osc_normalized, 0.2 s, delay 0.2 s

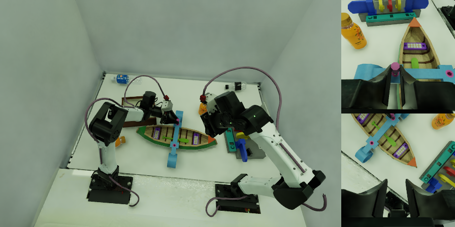R 197 -136 275, 43 37 -83, 65 -76 0, 37. L 331 6 112, -7 -98 -18, -100 7 2, 15. Camera -195 21 944, 56 2 -83, 7 -100 2

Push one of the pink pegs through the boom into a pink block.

[0.000, 0.000, 0.000, -0.002, 0.003, 0.000, 0.15, -0.004, -0.001, -0.014, 0.000, 0.000, 0.000, 1.00]
